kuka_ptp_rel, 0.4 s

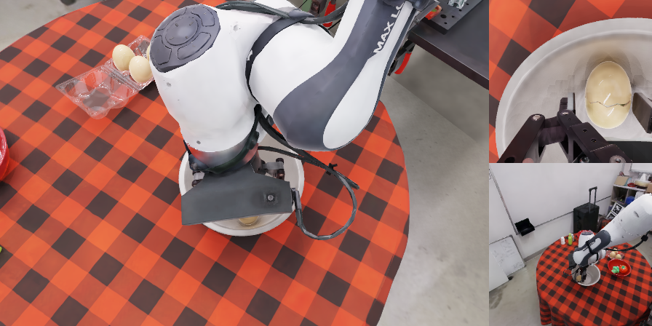R joints 13 56 -6 -95 26 144 118, 625 108 30, -9 18 -98, 75 -64 -19, 60. Camera 786 261 599, -32 -32 -89, -73 69 1

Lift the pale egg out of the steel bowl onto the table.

PTP_REL {A1 0.66, A2 0.07, A3 -0.65, A4 0.19, A5 0.51, A6 -0.38, A7 -0.11}
GRIP(60.0)
